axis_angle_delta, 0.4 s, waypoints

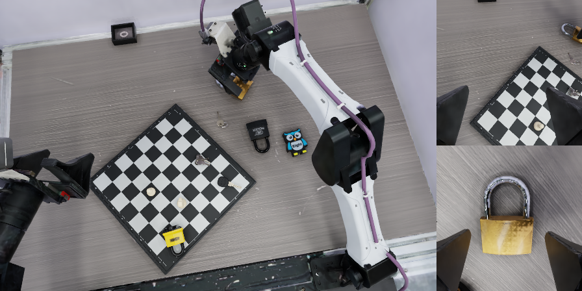R 528 -113 47, 31 36 -88, 76 -64 0, 86. L 317 257 246, 90 -30 -32, -26 -95 17, 87. Camera 152 0 755, 26 -4 -96, -16 -99 0

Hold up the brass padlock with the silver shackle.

right position: -0.1 0.0 -2.3; rotation: -0.32 0.95 0.00 1.7; gripper: 8.7
left position: 0.0 0.0 0.0; rotation: -0.51 -0.85 -0.10 0.1
